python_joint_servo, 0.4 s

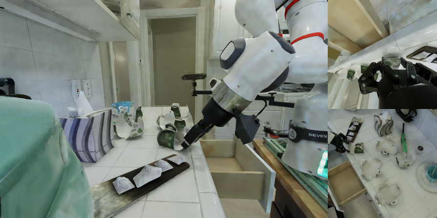R joints -92 31 107 -163 -100 125 128, 401 73 237, 51 -32 -79, 52 85 -1, 62. Camera 428 550 450, 11 -97 -21, -99 -11 -2
arm.servo_j([-1.597, 0.548, 1.876, -2.843, -1.742, 2.178, 2.228])
arm.gripper.move(0.062)

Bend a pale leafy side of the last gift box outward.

arm.servo_j([-1.604, 0.525, 1.895, -2.853, -1.758, 2.185, 2.257])
arm.gripper.move(0.047)
